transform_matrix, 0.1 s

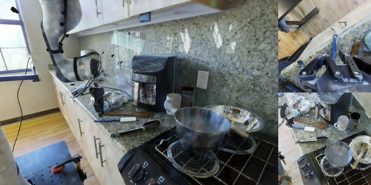R 397 262 55, 6 -4 -100, 57 82 0, 36. Camera 134 -414 420, 59 74 -33, 78 -62 -1
matrix: -0.822 0.566 0.058 0.397 0.564 0.824 -0.044 0.262 -0.073 -0.004 -0.997 0.055; gripper: 0.036

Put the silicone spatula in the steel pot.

matrix: -0.819 0.570 0.070 0.404 0.568 0.822 -0.043 0.266 -0.082 0.004 -0.997 0.053
